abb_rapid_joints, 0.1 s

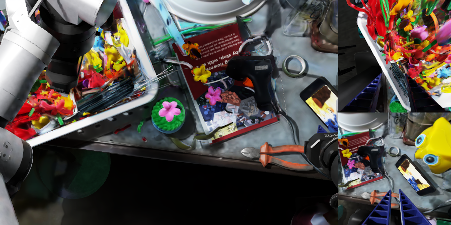R joints -13 -45 34 -133 -16 79 -46, 346 -173 166, 56 12 -82, 20 -98 0, 17. L joints -52 43 -33 -66 54 109 -21, 364 325 158, -29 21 -93, 95 1 -30, 48. Camera 178 100 1062, 17 3 -98, 15 -99 0
T_ROB_R: MoveAbsJ [-13.2,-45.1,33.8,-133.4,-16.4,79.5,-45.9], vmax, fine, tool0;
T_ROB_R: g_MoveTo 17.2;
T_ROB_L: MoveAbsJ [-52.2,43.1,-32.6,-66.5,54.0,109.4,-21.0], vmax, fine, tool0;
T_ROB_L: g_MoveTo 48.4;

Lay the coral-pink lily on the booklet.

T_ROB_R: g_MoveTo 18.0;
T_ROB_L: MoveAbsJ [-51.7,45.1,-31.5,-62.0,56.3,109.4,-22.8], vmax, fine, tool0;
T_ROB_L: g_MoveTo 47.5;
